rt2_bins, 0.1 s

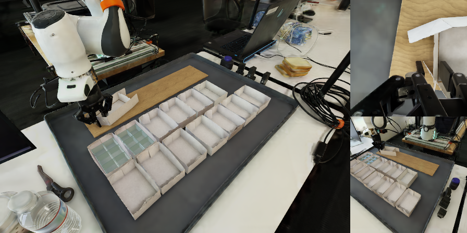R 434 -283 13, -1 3 -100, -19 98 3, 27. Camera 919 -362 469, -52 47 -72, 66 75 1

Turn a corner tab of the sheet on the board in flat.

0 128 128 128 128 128 127 254
